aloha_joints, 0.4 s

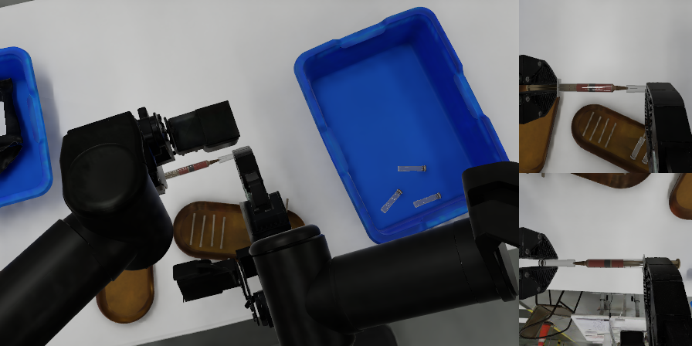R joints -52 -15 108 -87 -39 64 -50, 449 -32 125, 83 4 -56, 56 3 83, 8. L joints -49 19 -76 -78 -21 59 -65, 451 98 129, 3 0 -100, -100 -5 -4, 7. Camera 255 -4 1021, 18 -5 -98, -25 -97 0
[-0.859, 0.329, -1.331, -1.359, -0.367, 1.028, -1.132, 0.07, -0.916, -0.258, 1.885, -1.515, -0.681, 1.109, -0.870, 0.08]

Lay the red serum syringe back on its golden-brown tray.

[-0.848, 0.384, -1.319, -1.404, -0.364, 1.011, -1.131, 0.00, -0.916, -0.258, 1.885, -1.516, -0.681, 1.107, -0.870, 0.00]
